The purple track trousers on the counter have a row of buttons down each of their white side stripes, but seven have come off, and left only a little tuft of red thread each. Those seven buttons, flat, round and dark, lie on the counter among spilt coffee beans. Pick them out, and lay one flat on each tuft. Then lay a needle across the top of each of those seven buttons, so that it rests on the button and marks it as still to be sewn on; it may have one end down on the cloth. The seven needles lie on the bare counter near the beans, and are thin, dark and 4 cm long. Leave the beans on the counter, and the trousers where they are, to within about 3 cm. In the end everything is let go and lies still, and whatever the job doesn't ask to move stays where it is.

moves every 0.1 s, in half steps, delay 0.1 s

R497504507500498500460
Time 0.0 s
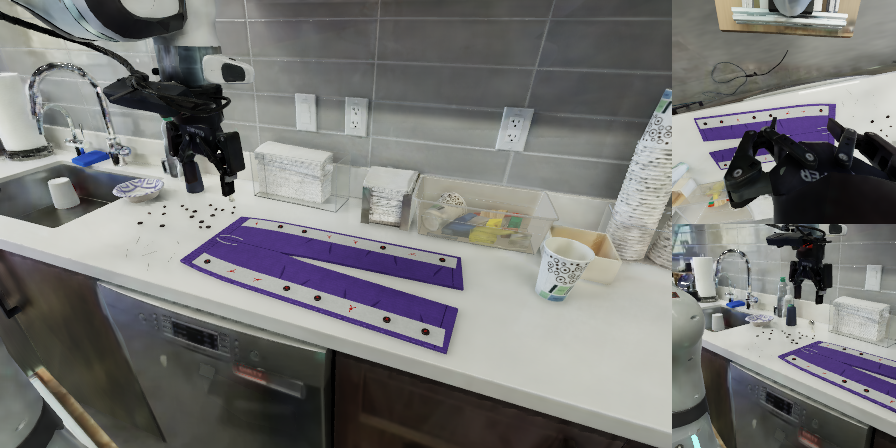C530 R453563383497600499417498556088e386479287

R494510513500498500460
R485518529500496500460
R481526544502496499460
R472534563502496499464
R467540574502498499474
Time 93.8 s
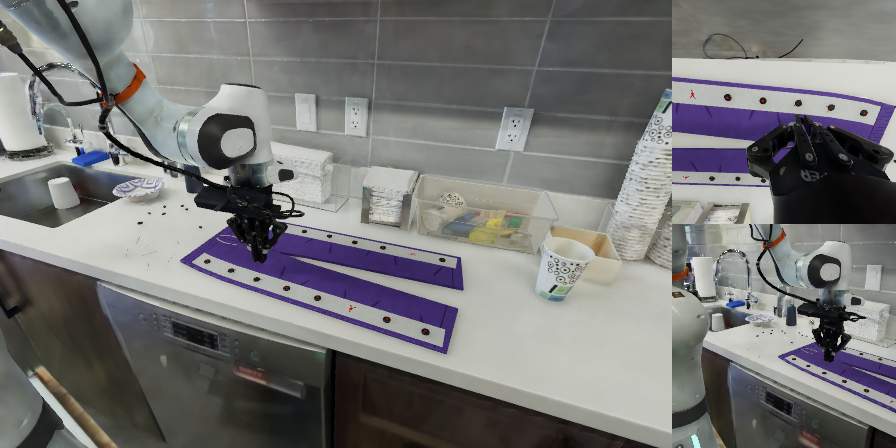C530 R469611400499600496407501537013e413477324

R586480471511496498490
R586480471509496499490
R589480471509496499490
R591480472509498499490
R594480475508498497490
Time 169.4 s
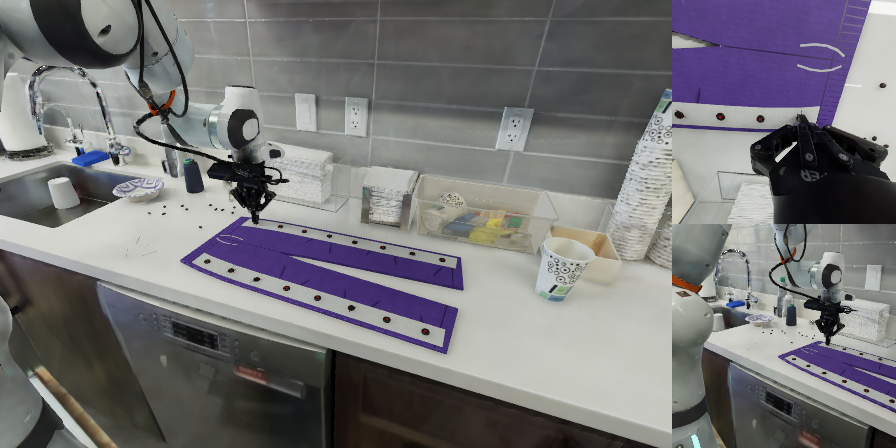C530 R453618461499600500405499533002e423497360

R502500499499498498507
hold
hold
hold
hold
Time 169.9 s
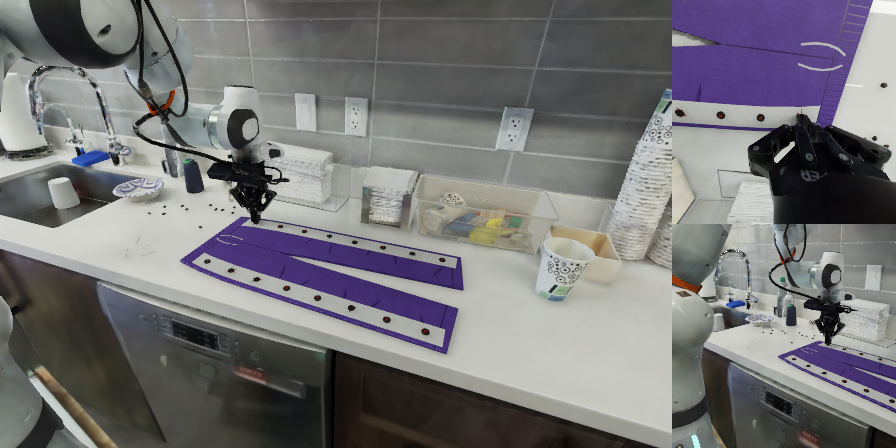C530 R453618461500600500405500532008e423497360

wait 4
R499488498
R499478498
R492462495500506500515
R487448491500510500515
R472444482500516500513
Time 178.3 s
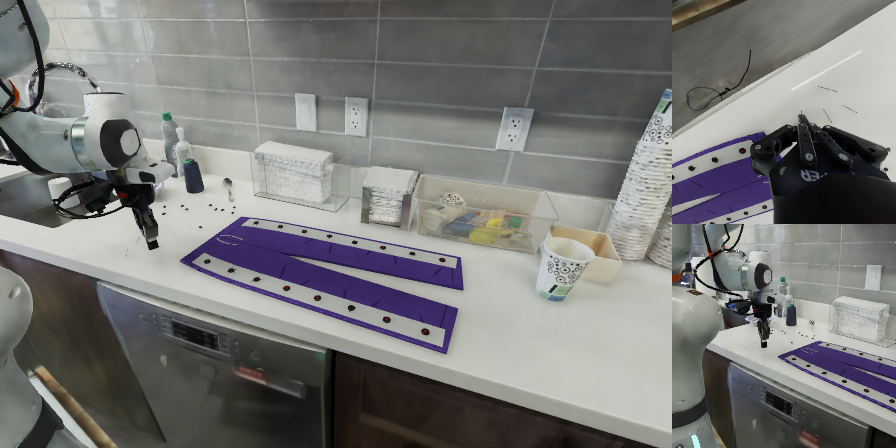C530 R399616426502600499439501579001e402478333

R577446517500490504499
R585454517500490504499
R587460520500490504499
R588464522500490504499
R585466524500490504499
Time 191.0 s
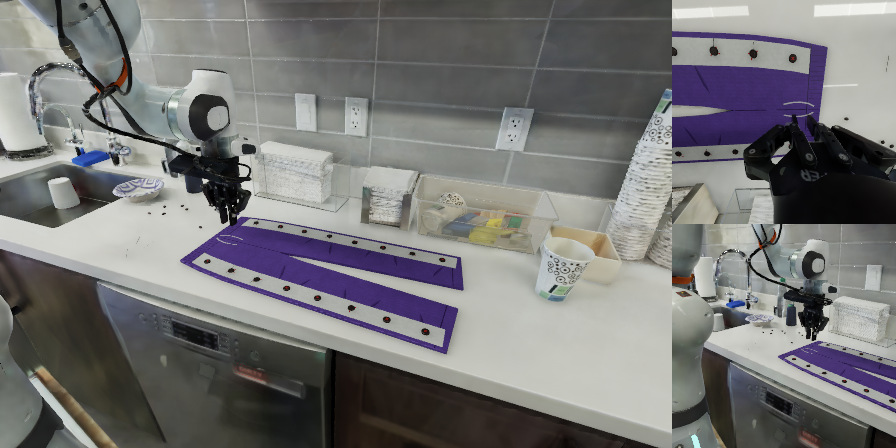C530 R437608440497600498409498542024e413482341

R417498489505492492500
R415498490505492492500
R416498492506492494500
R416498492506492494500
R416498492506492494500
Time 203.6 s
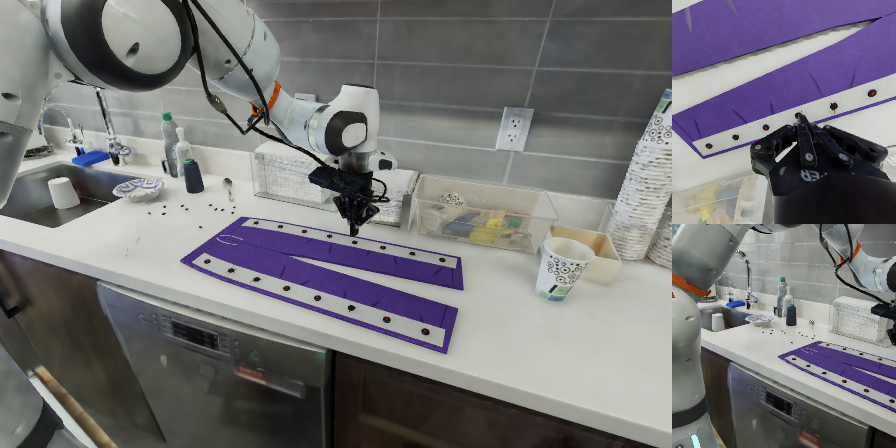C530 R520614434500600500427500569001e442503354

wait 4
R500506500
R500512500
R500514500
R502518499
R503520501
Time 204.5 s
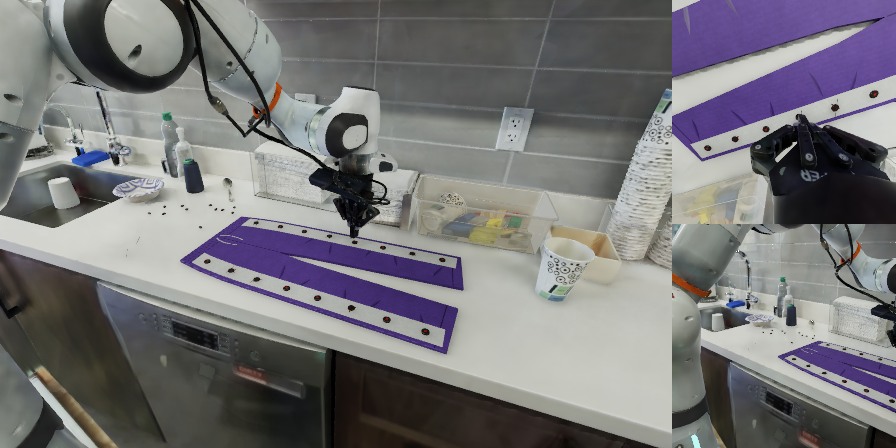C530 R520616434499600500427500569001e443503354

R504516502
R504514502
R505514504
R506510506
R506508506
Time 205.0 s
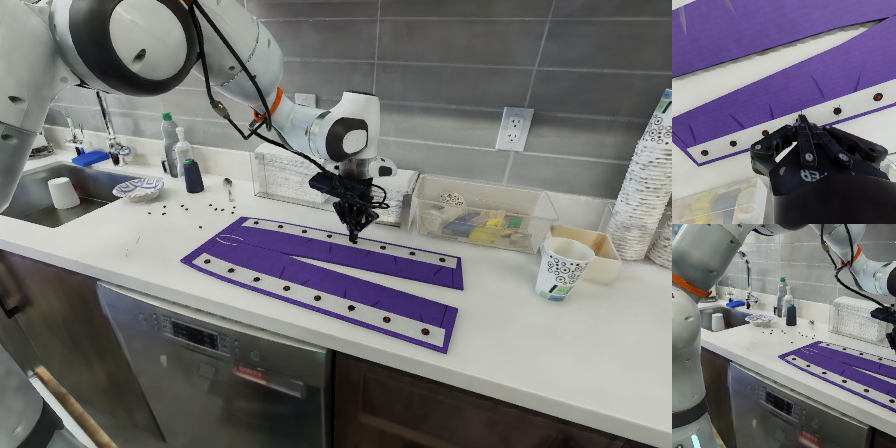C530 R520618433499600499427500569001e443504355

R507506507
R507504507
R507504507
R507504507
R506504506
R504504502
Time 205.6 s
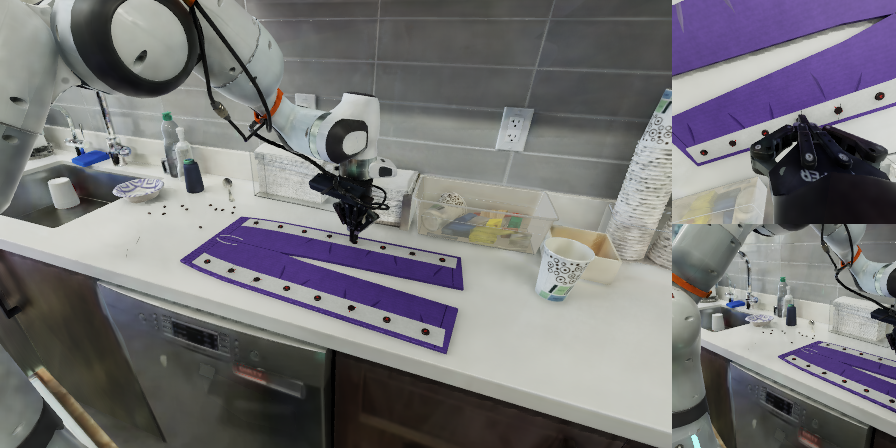C530 R520618434500600500427500569001e444504355

hold
hold
hold
hold
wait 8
R499496498500500500514
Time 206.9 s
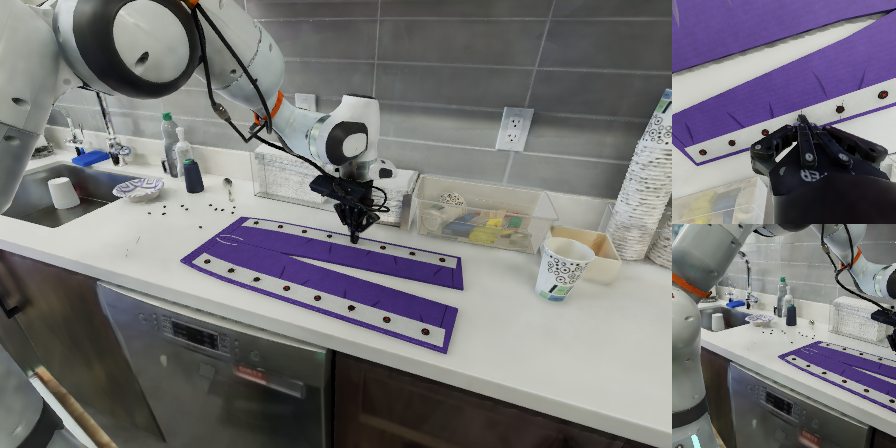C530 R521619434500600500427500569001e444505355

R499496498500500500508
R499496498500500500507
R499496498
R499496498
hold
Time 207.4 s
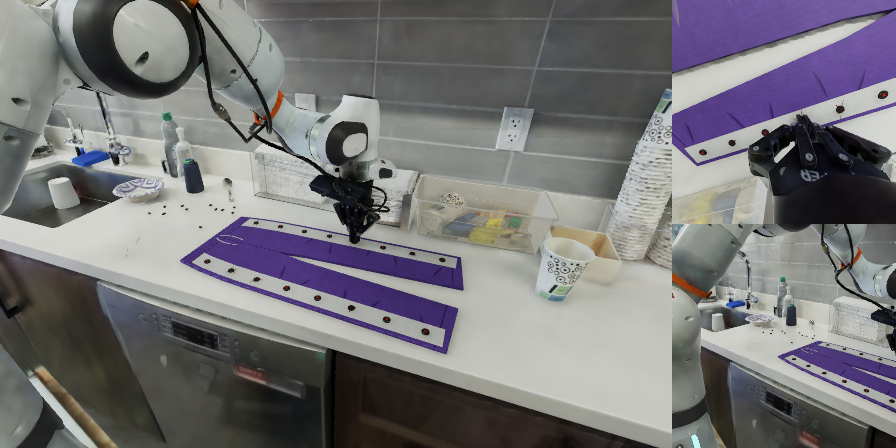C530 R521619434500600500427500569008e444505355

hold
hold
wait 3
R500488500
R500476500
R494462502498496501515
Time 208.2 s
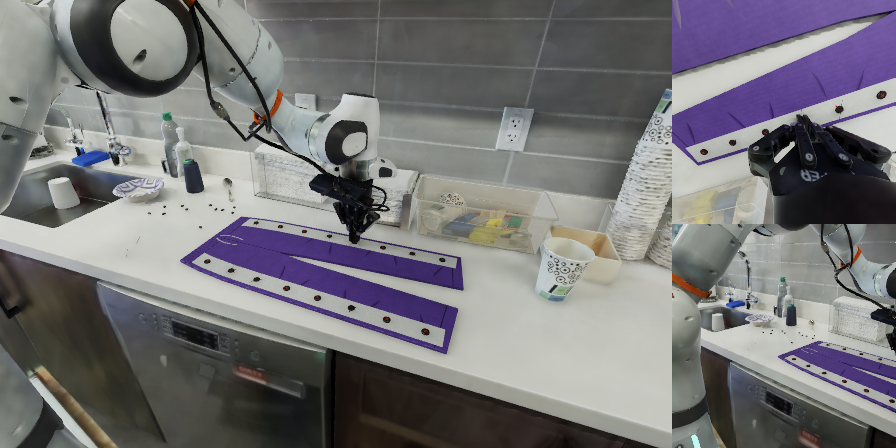C530 R521617434500600501427500569008e443503354

R484454501498492501515
R466454498497488502513
R451458498497484502500
R431468497496482500500
R419476495494482502500
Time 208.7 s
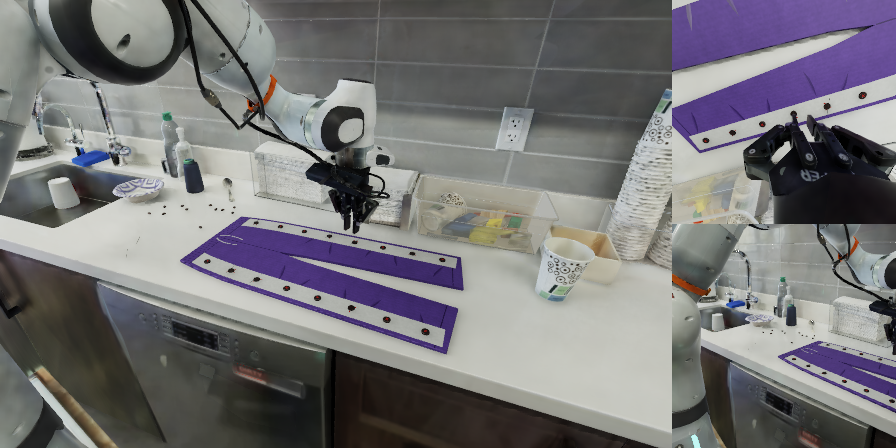C530 R516610436500600503423498564024e440499352

R407482493493482500500
R403488494494482499500
R402490492495482496500
R405492493497482495500
R407494493497482495500
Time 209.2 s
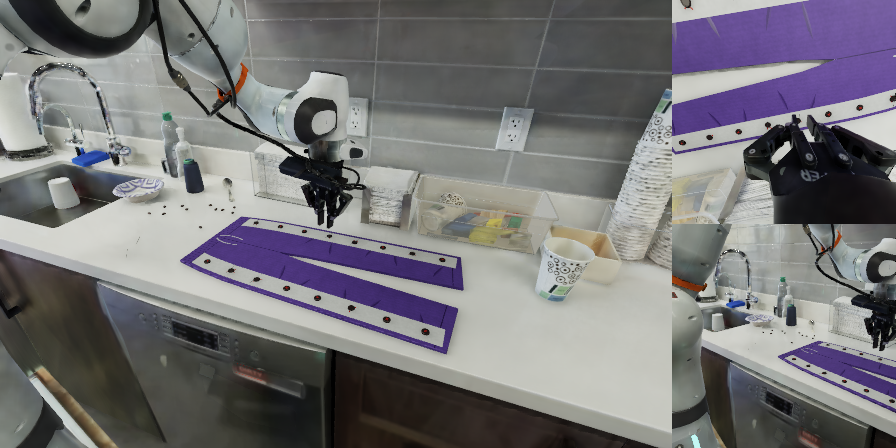C530 R498608437497600501417497555024e433493349

R409496495497482495500
R411496495497482492500
R412496497497482492500
R412496497498482494500
R412496497498482494500
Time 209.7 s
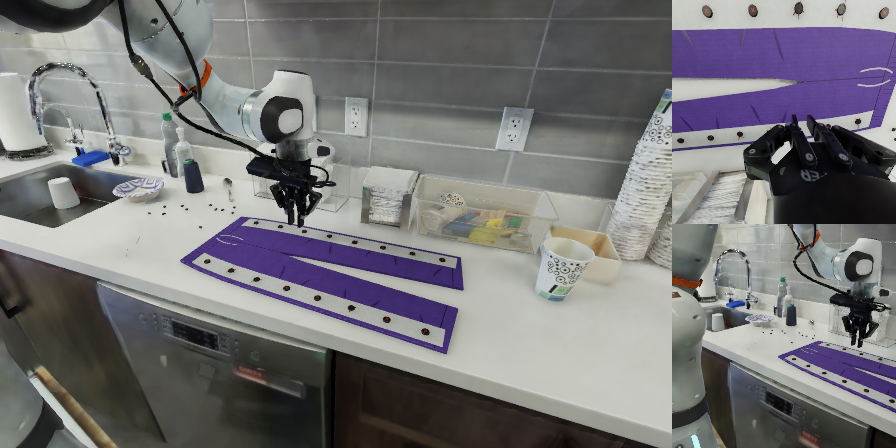C530 R478608437497600500411497545024e425488345

R413496499498482494500
R415496500498482494500
R416496502500484493500
R416496502500484493500
R416496502500484493500
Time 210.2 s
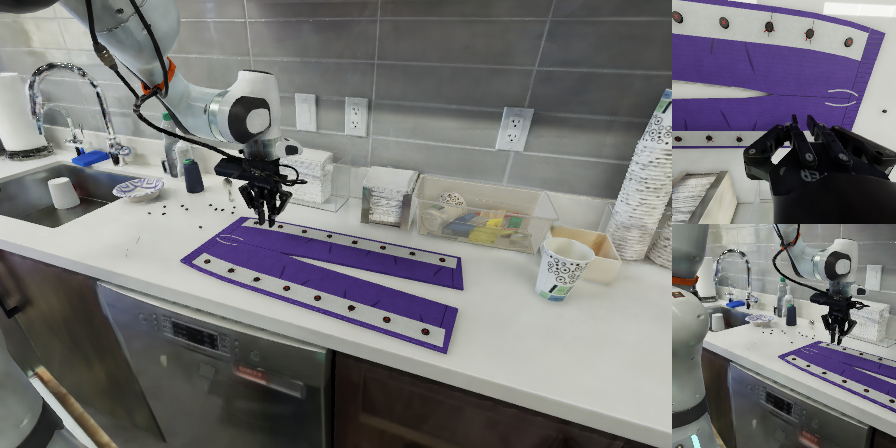C530 R461608438497600500406497535024e420484342

R414496503500484493500
R415496505500486493500
R416496507500486493500
R416496507500488493500
R417494508500488493500
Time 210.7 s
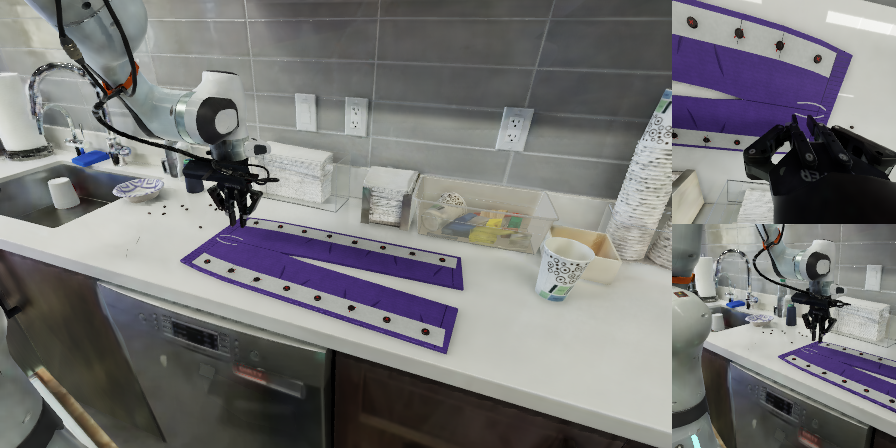C530 R443609438497600500403497524024e414482340

R416494509500488493500
R417494511500488493500
R415494512500488493500
R415496512501488494500
R415496512501488494500
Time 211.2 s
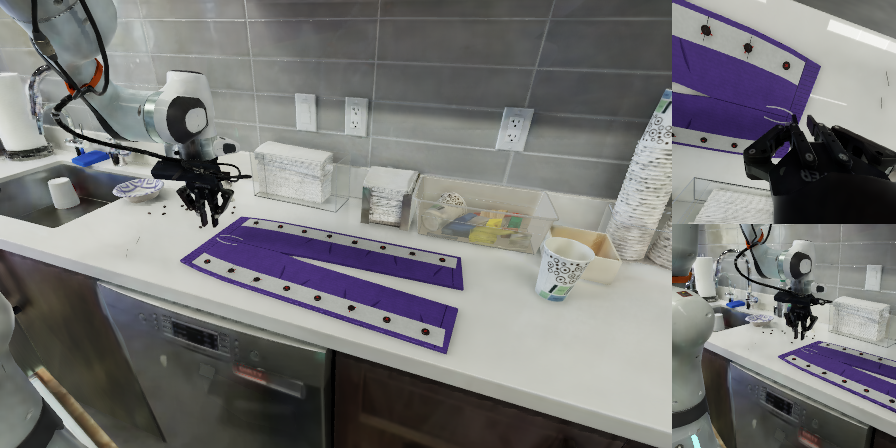C530 R425609438497600499401497513024e410481339

R415496512503490493500
R414496515503490493500
R414496515503490493500
R414494515501488494500
R414494515501488494500
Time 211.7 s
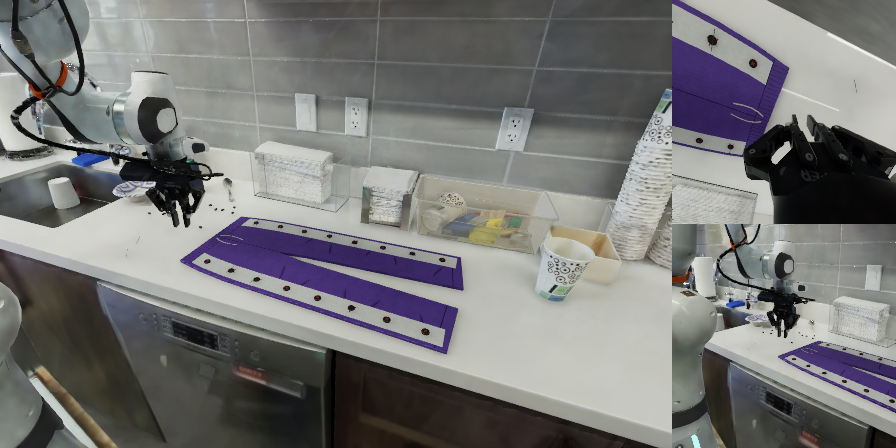C530 R408609439497600499400497502024e406480338

R414496518501488494500
R414498518503488493500
R417506518503490493500
R418512520501490494500
R426522522501490494500
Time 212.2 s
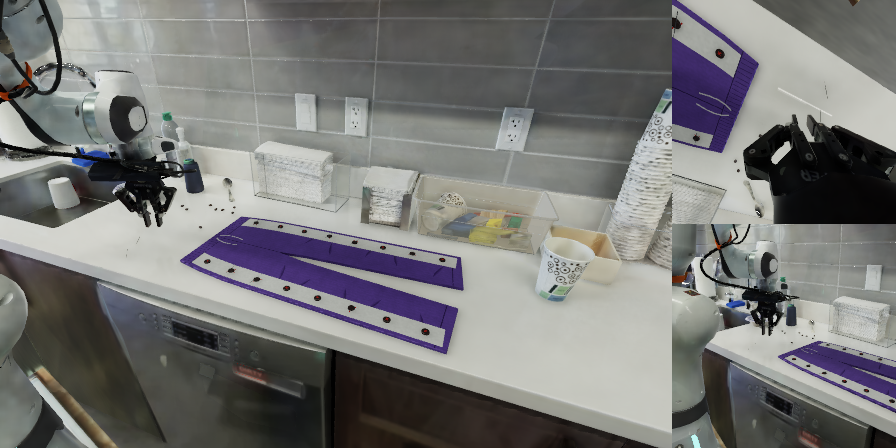C530 R391609439498600499400498492024e403481339

R433530525502488496500
R446534528502488496500
R455536529501488497500
R469532530501490497500
R476528532502492499500
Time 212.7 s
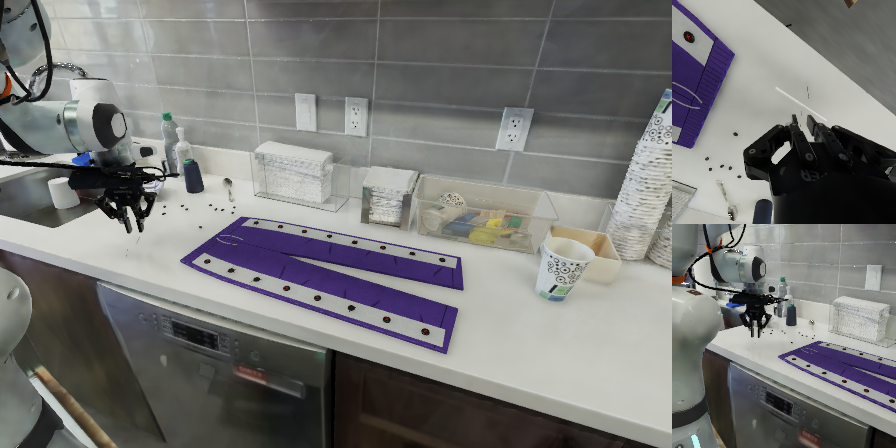C530 R381614438499600499402499482024e402482342

R486524533
R490522533
R493518530
R495518529
R495516529
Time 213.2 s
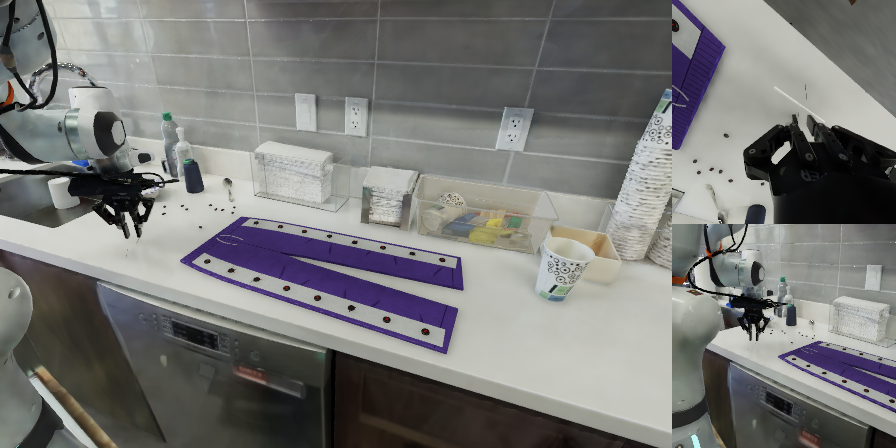C530 R379617438499600499402499480024e402483344

R495516529
R495516529
R497516528
R498516530
R498516530
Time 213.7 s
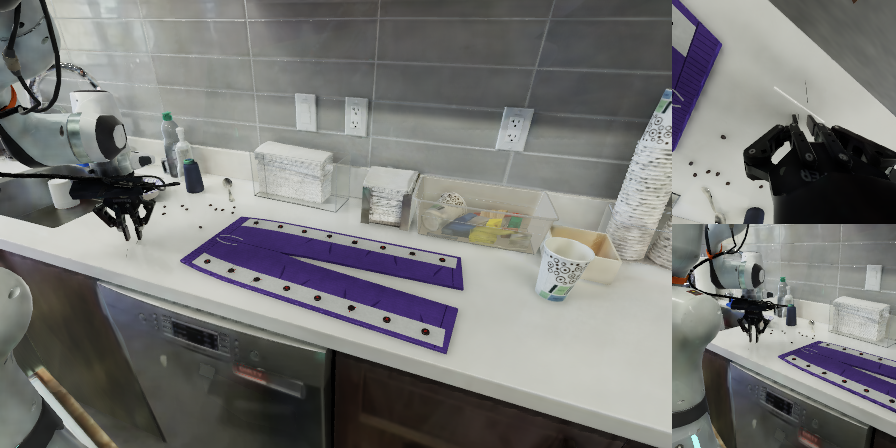C530 R379619439499600499402498480024e402484346

R498514530
R498514530
R498514527
R500512526
R499512524
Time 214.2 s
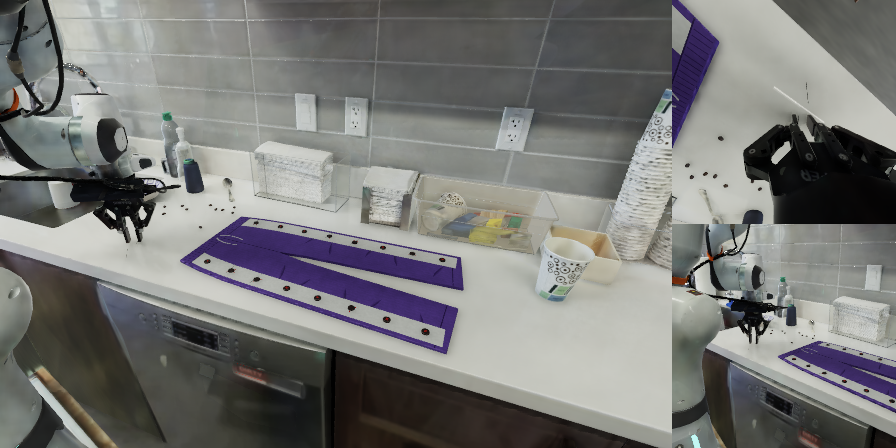C530 R379620439498600499402498479024e402484347

R501512523
R501512523
R501510523
R501510523
R501508523
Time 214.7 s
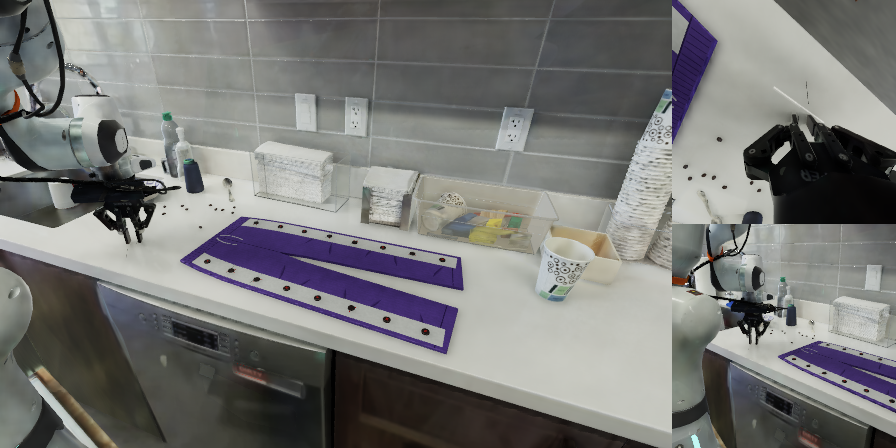C530 R379621439498600499402498479024e402485347

R501508523
R500506522
R500506519
R499504513
R500502507
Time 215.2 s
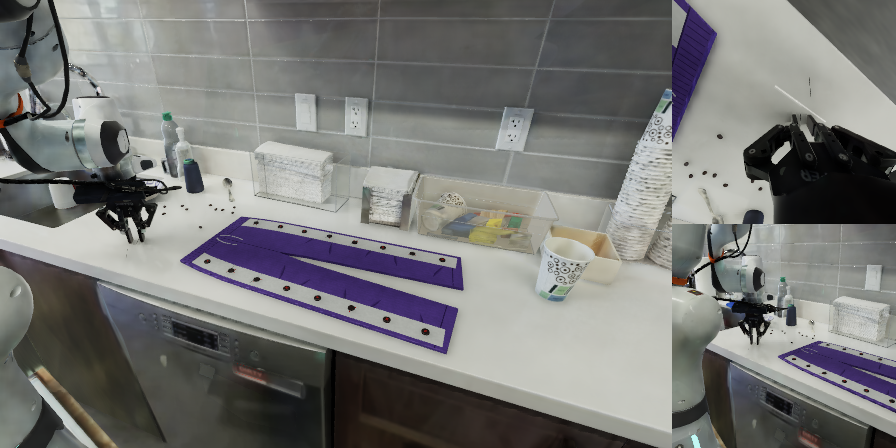C530 R379621441500600500402500480024e402485349

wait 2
R501502494
R501502494
R501502494
R501502494
R501502494
R501502494
R501502494
R501502494499500498476
R501502494499500498476
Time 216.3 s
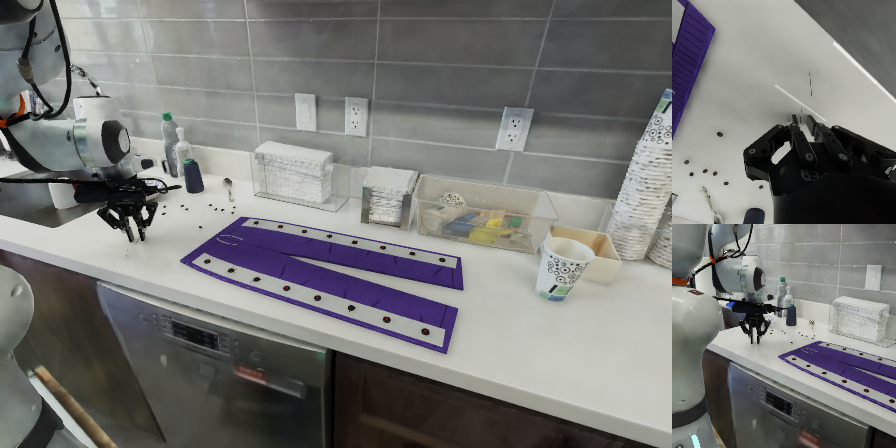C530 R379621442500600500402500480022e402486349

R501502494499500498479
R506502494499500498489
R507500496
R507500496
R507500496
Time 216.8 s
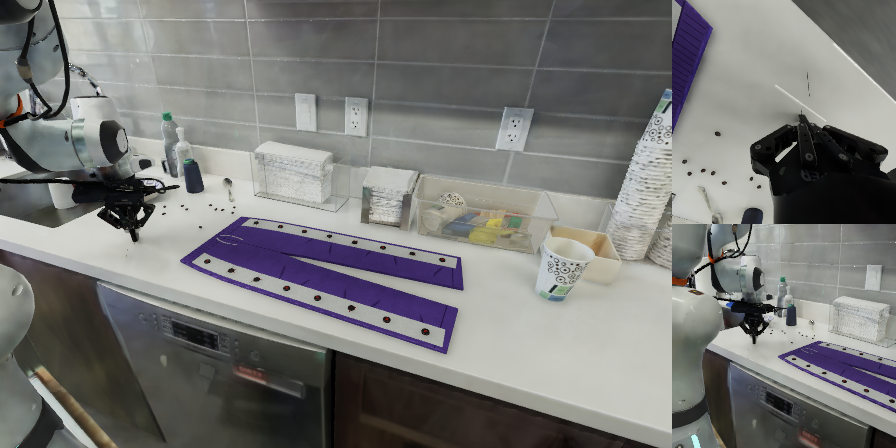C530 R378621442500600500402500480001e402485349

R507500496
R507500496
R507500496
R507500496
R507484496
R507468496
R513448494499506498499
R516428492500510500499
R526420488501516502499
R532418484502520503499
R549430473502522503499
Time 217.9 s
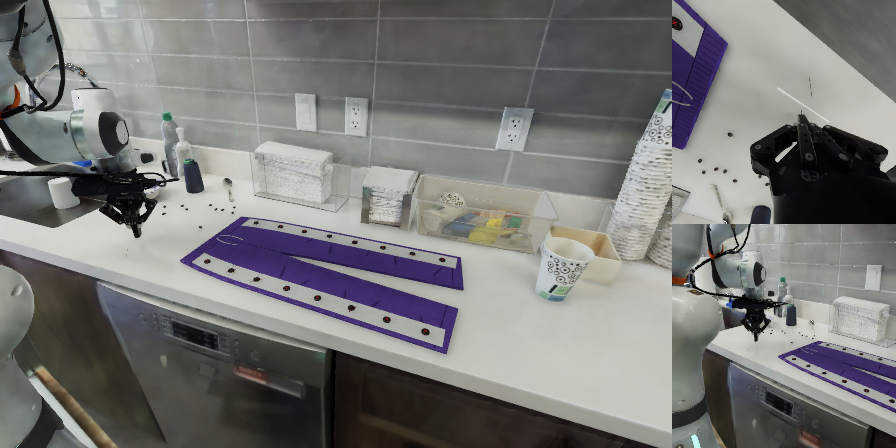C530 R382615441502600498401501486001e402483345

R559442462502522503499
R569456453502522503499
R575464449504522502499
R577468446504520502499
R578470447505520504499
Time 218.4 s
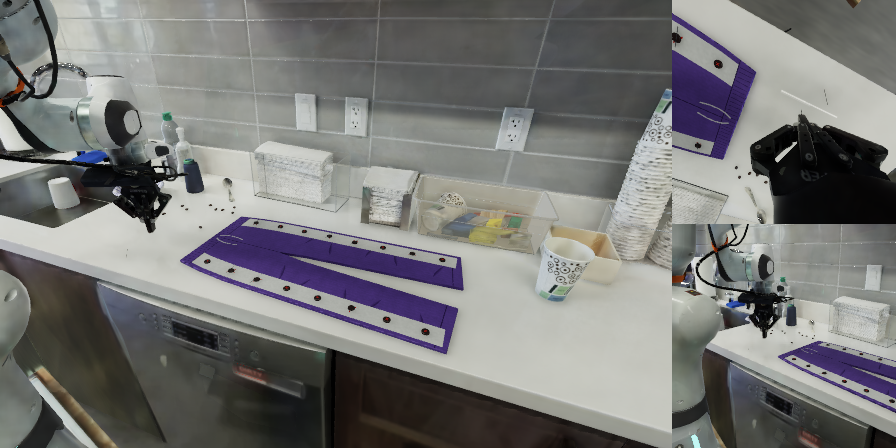C530 R398611433502600497400502501001e403480336

R577472450505520504499
R577472453508518505499
R576474456508518505499
R576476456509516503499
R576478458509516503499
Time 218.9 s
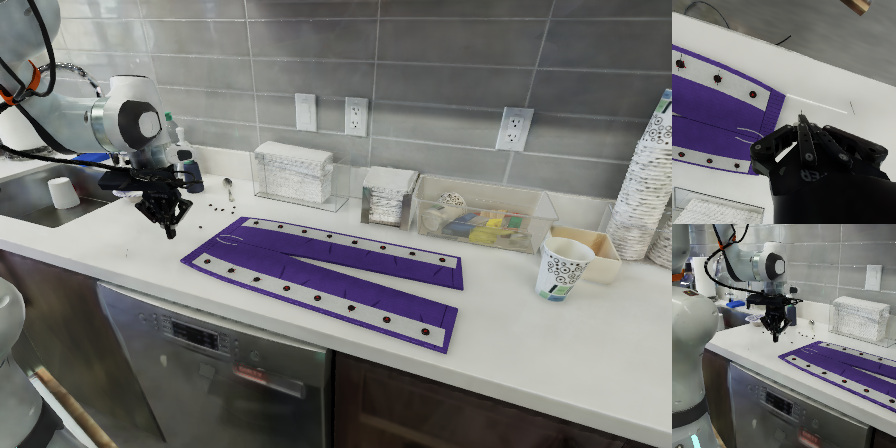C530 R413610425502600495401502514001e404477330

R577480460509516503499
R578480462509516503499
R579480463511516502499
R577480465512516504499
R577480465511516502499
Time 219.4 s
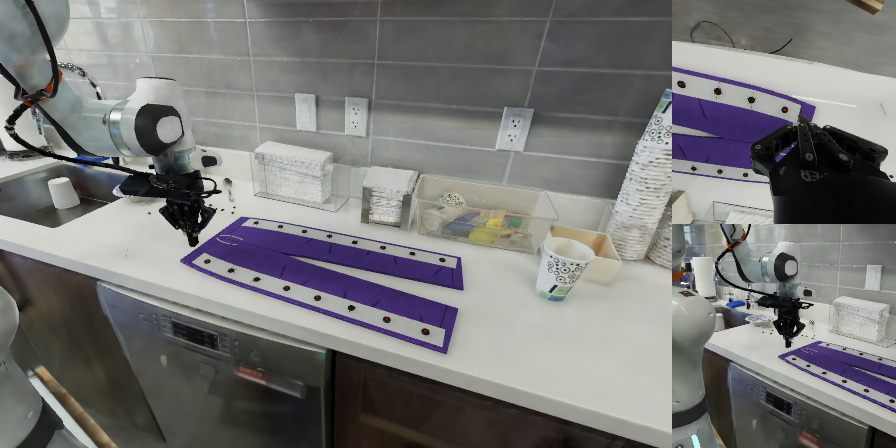C530 R429610416501600495404503527001e405476325

R577480465511516502499
R578482466511516502499
R580482465511514502499
R580482465511514502499
R581482467510516501499
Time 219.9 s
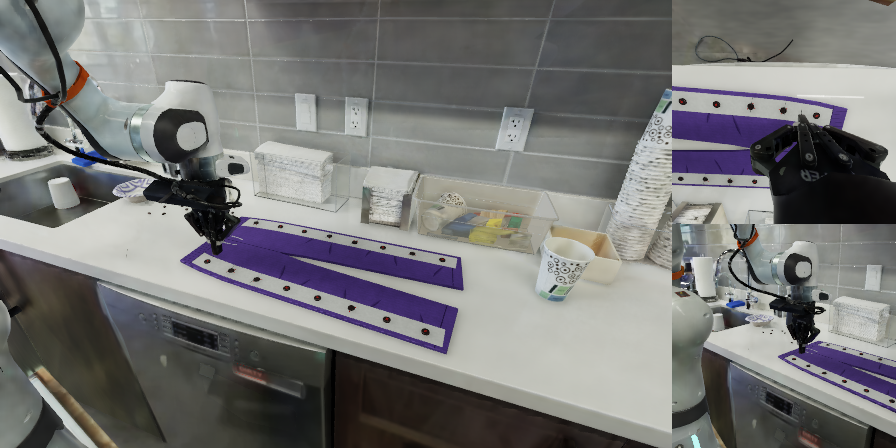C530 R446610407500600495409502541001e407476322

R579482468510516501499
R580482470512516500499
R582482468512514500499
R584482467511514498499
R586484468509514499499
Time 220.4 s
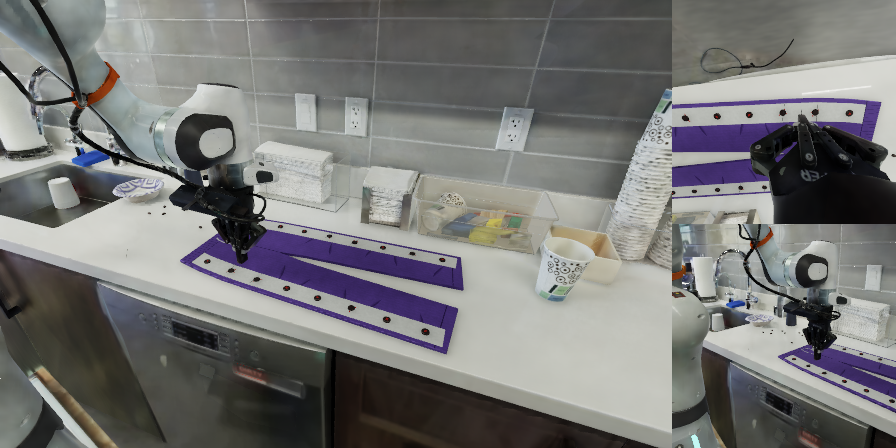C530 R460611399499600496415502552001e409476320

R586484468509514499499
R589484471509514499499
R592484474508514497499
R595484477508514497499
R596486479508514497499
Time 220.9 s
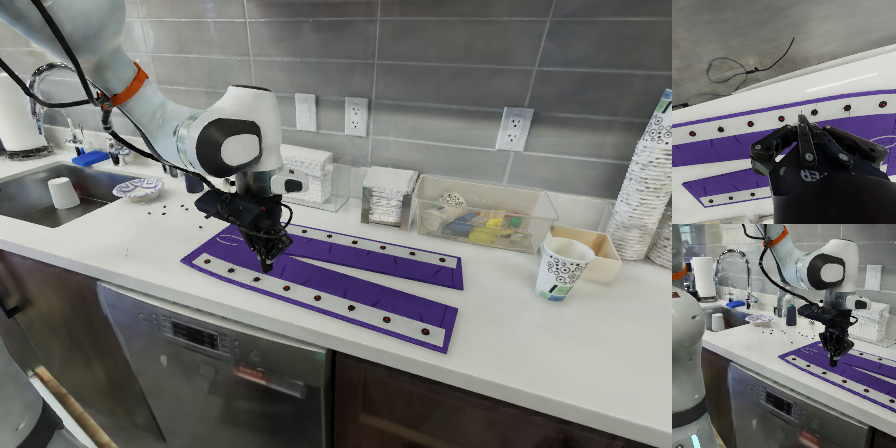C530 R475610390499600497422501563001e412476319

R598490479508514497499
R600490478506514498499
R602492477506514498499
R600492478506514498499
R600492478506514498499
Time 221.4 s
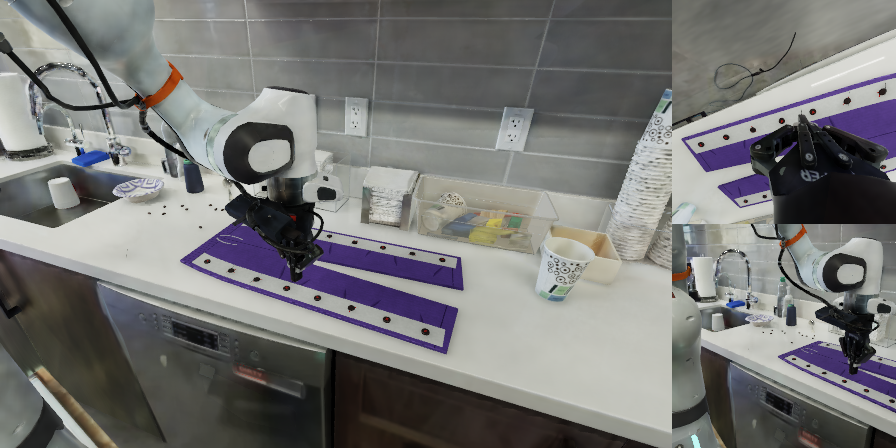C530 R491610382500600497431502572001e416477320

R597492480504514500499
R593490483504514500499
R568490494506510501499
R560490497506510501499
R552490500507510503499
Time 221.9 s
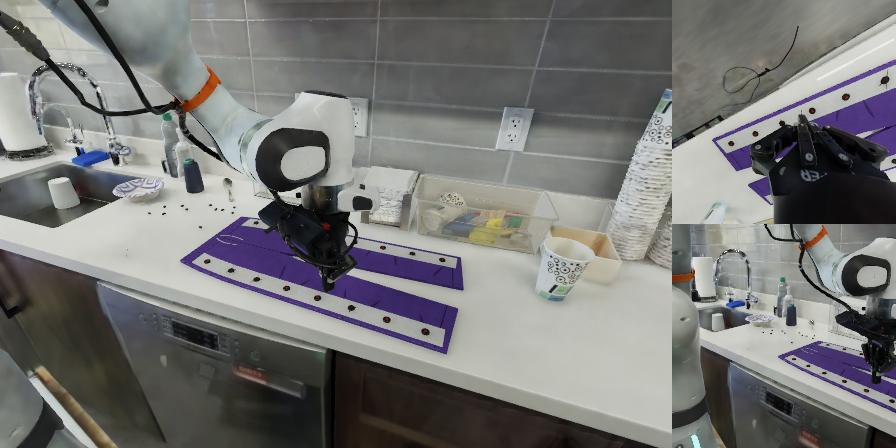C530 R505610375501600497439503579001e422478323

R544490502507508503499
R542496502507510503499
R537500505507508503499
R532504508506508501499
R528502510506508501499
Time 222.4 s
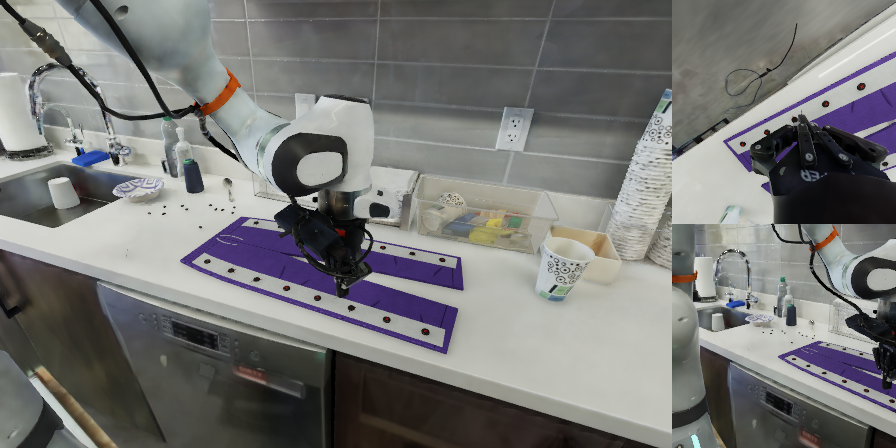C530 R511611372500600497444503583001e425479324

R525504513506508501499
R524504515507510500499
R523504516507510500499
R521502518509508499499
R519502519508506497499
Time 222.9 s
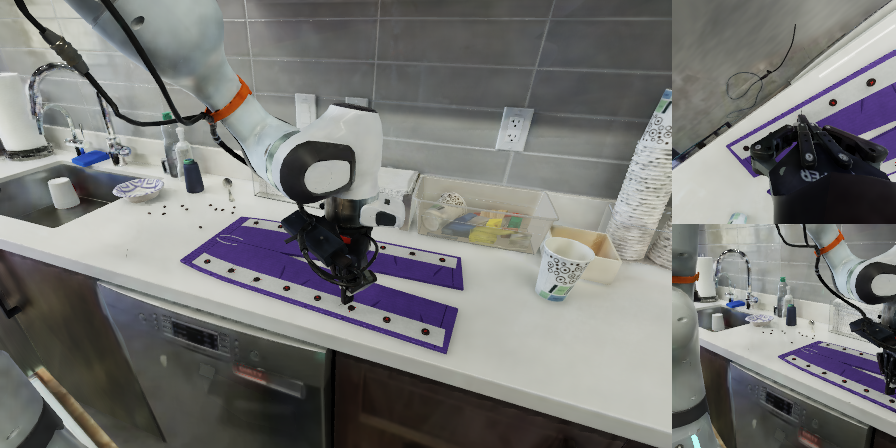C530 R512614371499600496448502585001e427481326

R517498520508504497499
R516496521508504497499
R517492522508502497499
R517490522509502496499
R517490522509502496499
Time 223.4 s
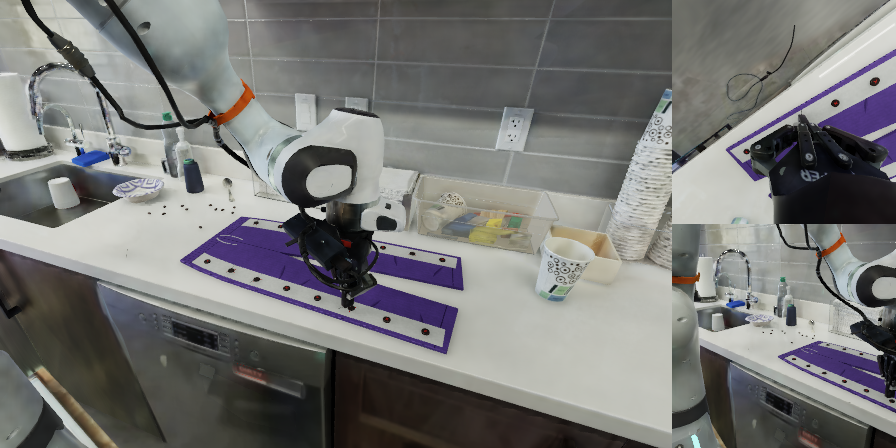C530 R512615371498600496449503586001e428481327

R517490522509502496499
R514490517508500497499
R509494513
R503498508
hold
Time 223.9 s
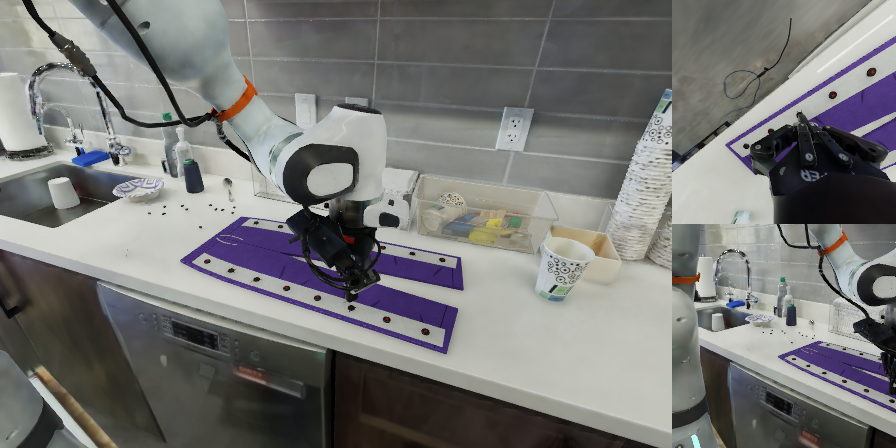C530 R514614374500600500450500587001e428481327

hold
hold
hold
hold
hold
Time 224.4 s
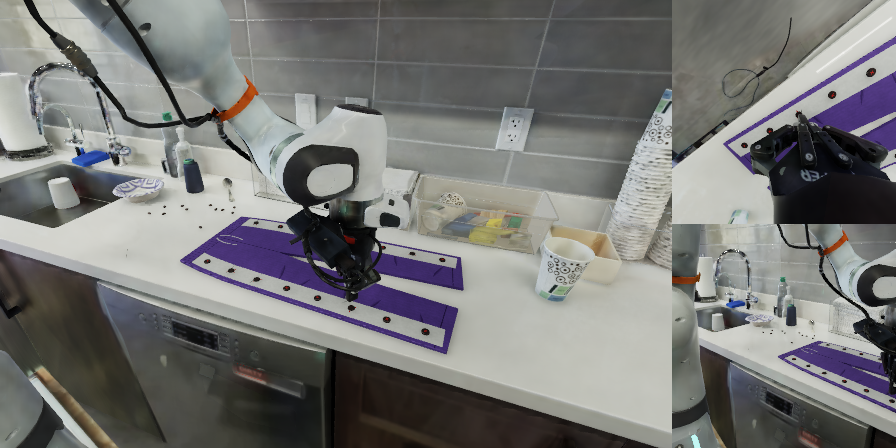C530 R514614374500600500449500586001e429481327

R500506500
R500512500
R500516500
R498518501
R498520501
R498516501
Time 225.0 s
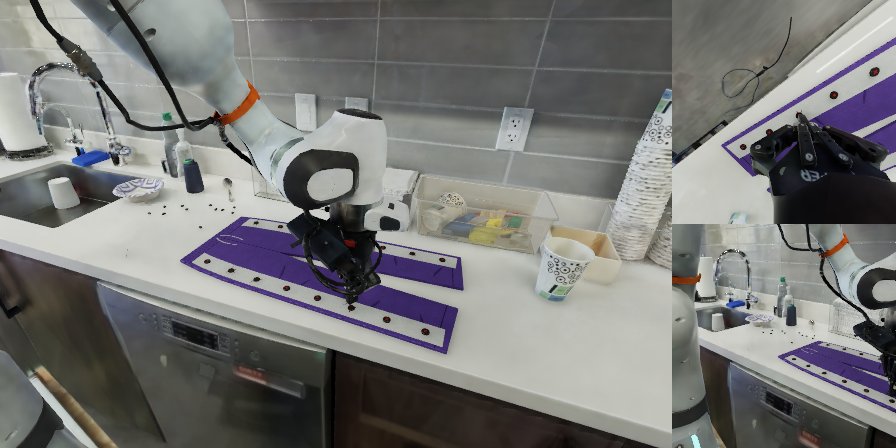C530 R515617374500600500449500586001e430482328

R500514500
R499512498
R499508498
R499504498
hold
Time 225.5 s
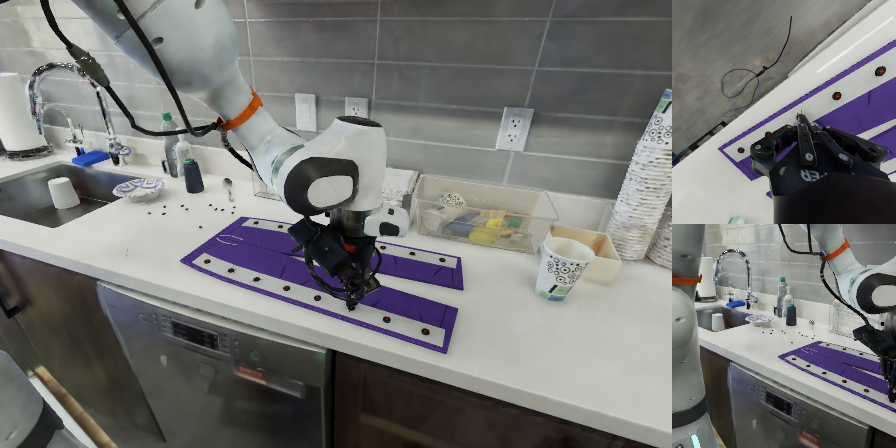C530 R515618374500600500449500586001e431483329

hold
hold
R497500499500502500514
R497500499500502500508
R497500499500500500507
hold
